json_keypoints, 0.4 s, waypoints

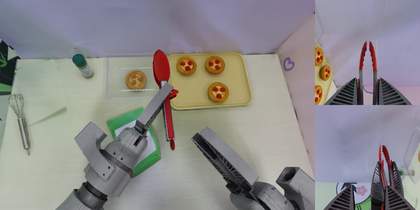R 403 -55 265, 79 61 1, 1 0 -100, 53. L 517 5 216, 79 -62 0, 0 0 100, 36. Camera 361 58 625, 30 -7 -95, -6 -100 6
{"right": {"points": [308.2, -128.3, 264.7, 402.8, -54.9, 302.1, 403.4, -54.8, 228.9]}, "left": {"points": [422.6, 78.9, 215.4, 517.2, 5.0, 243.8, 517.2, 4.9, 187.4]}}

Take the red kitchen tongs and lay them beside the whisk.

{"right": {"points": [308.1, -128.8, 264.4, 403.2, -55.7, 301.8, 403.3, -55.7, 227.4]}, "left": {"points": [421.6, 80.1, 213.8, 516.4, 6.4, 222.6, 516.7, 7.1, 202.7]}}
